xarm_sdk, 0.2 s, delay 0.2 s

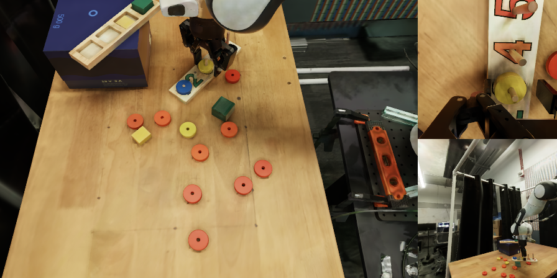R 573 -130 22, -1 0 -100, -81 58 1, 53. Camera 545 335 554, 2 -45 -89, -100 -6 0
arm.set_servo_cartesian([573.2, -130.3, 22.0, 179.6, -0.1, -125.7])
arm.set_gripper_position(549)

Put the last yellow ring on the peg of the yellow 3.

arm.set_servo_cartesian([576.3, -133.0, 25.9, 179.9, -0.1, -125.8])
arm.set_gripper_position(547)
